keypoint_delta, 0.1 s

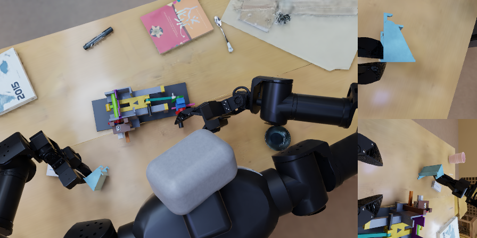R 4 1244 160, -74 61 -28, -35 0 94, 55. L -312 1340 10, 32 87 -38, -76 0 -65, 4. Camera 1403, 0 99 16, 100 0 0

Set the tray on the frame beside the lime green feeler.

R500500500500500500500500500 L500486506490510516483510510
